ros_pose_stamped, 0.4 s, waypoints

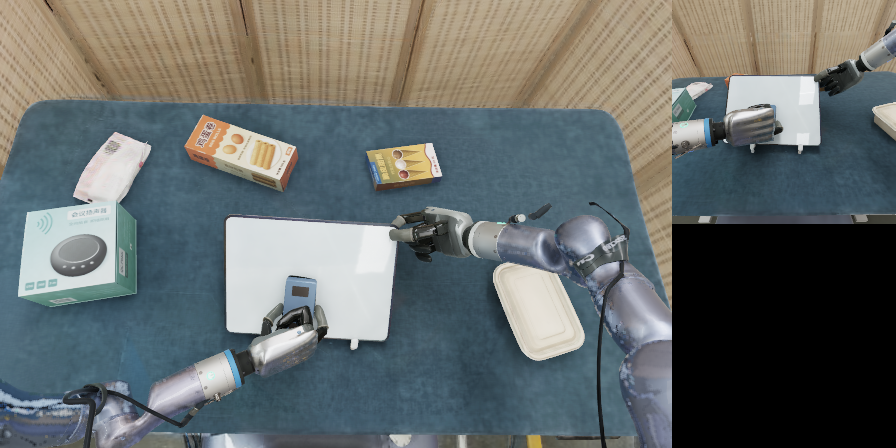R 500 -99 151, 6 99 9, 63 3 -77, 5, tips -20 100 105, -40 110 134, -45 75 99, -54 73 77, -71 74 70. L 373 58 80, 74 1 -67, 0 -100 -2, 54, tips -1 92 121, 13 139 150, 23 79 88, 35 78 70, 53 83 64. Camera 235 -2 847, 37 0 -93, 5 -100 2
right_pose: {position: {x: 0.5002, y: -0.0990, z: 0.1512}, orientation: {x: -0.641, y: -0.206, z: -0.268, w: 0.689}}
right_gripper: {position: 0.0049}
right_thumb: {thumb_x: -0.0197, thumb_y: 0.1004, thumb_z: 0.1049}
right_index: {index_x: -0.0404, index_y: 0.1097, index_z: 0.1339}
right_middle: {middle_x: -0.0448, middle_y: 0.0754, middle_z: 0.0995}
right_ring: {ring_x: -0.0538, ring_y: 0.0733, ring_z: 0.0775}
right_little: {little_x: -0.0711, little_y: 0.0740, little_z: 0.0699}
left_pose: {position: {x: 0.3727, y: 0.0585, z: 0.0801}, orientation: {x: -0.913, y: 0.006, z: -0.408, w: 0.007}}
left_gripper: {position: 0.0544}
left_thumb: {thumb_x: -0.0015, thumb_y: 0.0922, thumb_z: 0.1207}
left_index: {index_x: 0.0133, index_y: 0.1393, index_z: 0.1499}
left_middle: {middle_x: 0.0225, middle_y: 0.0787, middle_z: 0.0883}
left_ring: {ring_x: 0.0348, ring_y: 0.0784, ring_z: 0.0700}
left_little: {little_x: 0.0530, little_y: 0.0833, little_z: 0.0643}

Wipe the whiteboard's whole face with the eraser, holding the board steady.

right_pose: {position: {x: 0.5003, y: -0.0990, z: 0.1512}, orientation: {x: -0.641, y: -0.206, z: -0.269, w: 0.689}}
right_gripper: {position: 0.0000}
right_thumb: {thumb_x: -0.0198, thumb_y: 0.1004, thumb_z: 0.1051}
right_index: {index_x: -0.0403, index_y: 0.1093, index_z: 0.1337}
left_pose: {position: {x: 0.3606, y: 0.0590, z: 0.0745}, orientation: {x: -0.914, y: 0.007, z: -0.406, w: 0.008}}
left_gripper: {position: 0.0439}
left_thumb: {thumb_x: -0.0014, thumb_y: 0.0919, thumb_z: 0.1211}
left_index: {index_x: 0.0133, index_y: 0.1391, index_z: 0.1499}
